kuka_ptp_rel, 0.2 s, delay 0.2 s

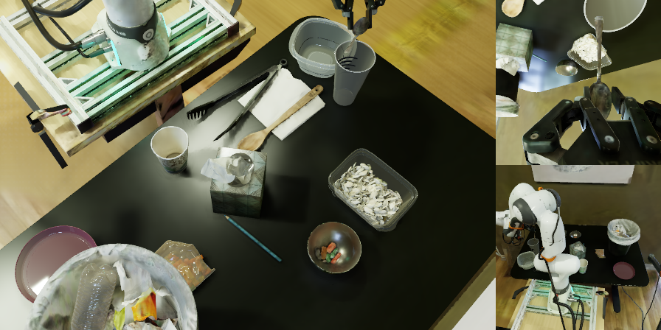R joints 3 3 53 -132 -58 117 123, 418 319 316, 60 -40 -69, 54 84 -2, 36. Camera 863 -366 1168, -35 30 -89, 64 77 0

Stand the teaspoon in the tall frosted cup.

PTP_REL {A1 0.61, A2 0.93, A3 -0.19, A4 1.05, A5 0.07, A6 -0.76, A7 -0.15}
GRIP(0.0)
